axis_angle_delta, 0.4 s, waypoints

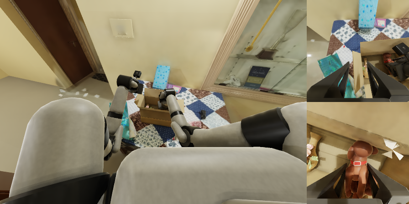R 574 -21 137, 30 8 -95, 14 -99 -4, 53. L 615 164 308, 67 -17 -73, -27 -96 -2, 46. Base. Camera 63 60 746, 70 0 -72, 0 -100 0

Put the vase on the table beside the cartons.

right position: 0.2 -0.4 14.3; rotation: 0.16 -0.99 -0.02 22.0; gripper: 4.2
left position: 0.0 0.0 0.0; rotation: 0.43 -0.90 -0.01 0.1; gripper: 4.6
base: 0.0 0.0 0.0
